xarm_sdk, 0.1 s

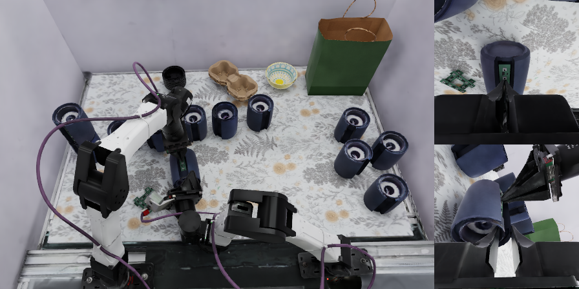R 269 94 84, 98 20 4, 4 -40 92, 18. L 335 118 98, 14 -3 -99, 16 -99 5, 0. Camera -178 11 952, 54 -1 -84, -6 -100 -3
right.set_servo_cartesian([268.6, 93.8, 84.2, 87.3, -23.5, 102.4])
right.set_gripper_position(167)
left.set_servo_cartesian([334.7, 117.9, 98.1, 177.1, -8.0, 9.5])
left.set_gripper_position(0)

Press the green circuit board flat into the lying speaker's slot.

right.set_servo_cartesian([268.6, 93.7, 84.4, 87.3, -23.5, 102.4])
right.set_gripper_position(0)
left.set_servo_cartesian([333.9, 118.4, 84.3, 177.6, -7.0, 9.5])
